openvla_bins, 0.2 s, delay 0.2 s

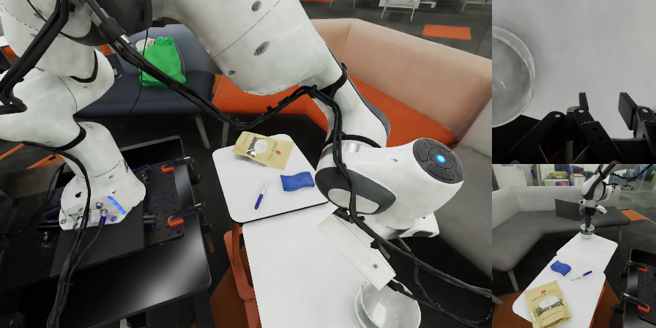R 241 196 596, -2 59 80, -62 -64 46, 38. Camera 699, -5 -72 -69

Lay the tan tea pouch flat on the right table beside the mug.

120 121 138 134 129 134 110
